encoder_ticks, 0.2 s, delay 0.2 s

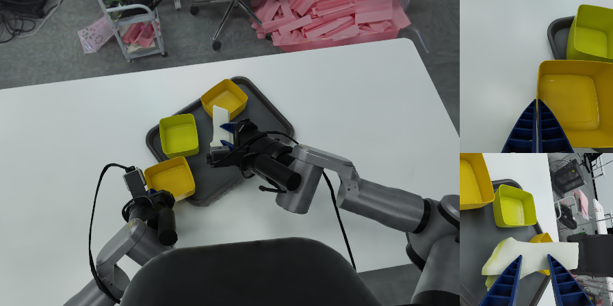R joints -39 -50 51 -116 -20 46 -112, 467 -42 179, 64 49 -59, 70 -4 72, 37. L joints -7 28 -41 -124 -16 87 22, 355 176 78, 62 16 -77, 33 -94 7, 2. Camera 120 -21 904, 38 -4 -93, -9 -100 0
1601,1478,2634,733,1819,2567,774,37,1968,2367,1582,641,1864,3036,2300,2

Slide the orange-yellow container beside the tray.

1601,1478,2634,733,1819,2567,774,31,1975,2347,1608,635,1840,3083,2265,0
